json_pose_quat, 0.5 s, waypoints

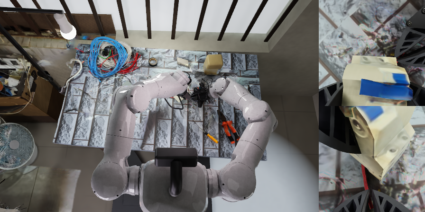R 488 -134 12, 7 61 -79, 99 -12 0, 5. L 496 -72 61, 19 -18 -97, -70 -72 0, 50. Camera -23 48 1292, 34 1 -94, 3 -100 0
{"right": {"position": [0.488, -0.134, 0.012], "rotation": [0.214, -0.708, -0.628, -0.242], "gripper": 0.005}, "left": {"position": [0.496, -0.072, 0.061], "rotation": [0.047, 0.918, -0.375, 0.120], "gripper": 0.050}}

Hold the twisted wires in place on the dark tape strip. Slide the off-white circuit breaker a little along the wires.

{"right": {"position": [0.490, -0.134, 0.013], "rotation": [0.214, -0.710, -0.625, -0.243], "gripper": 0.000}, "left": {"position": [0.497, -0.073, 0.060], "rotation": [0.048, 0.918, -0.374, 0.120], "gripper": 0.009}}
